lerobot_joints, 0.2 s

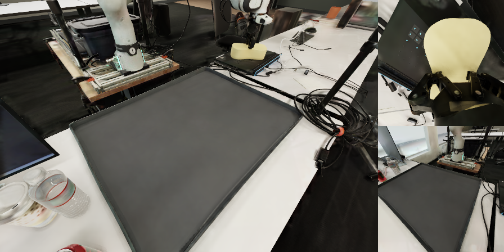R joints 54 58 12 -63 -12 122 23, 364 683 71, -1 1 -100, -71 71 2, 60. Camera 910 -357 469, -51 46 -72, 67 74 1
{"j1.pos": 54.5, "j2.pos": 58.2, "j3.pos": 11.6, "j4.pos": -63.1, "j5.pos": -11.7, "j6.pos": 121.8, "j7.pos": 22.7, "grip.pos": 68}

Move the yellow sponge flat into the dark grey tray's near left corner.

{"j1.pos": 55.0, "j2.pos": 56.5, "j3.pos": 11.4, "j4.pos": -61.8, "j5.pos": -12.0, "j6.pos": 118.4, "j7.pos": 22.7, "grip.pos": 23}
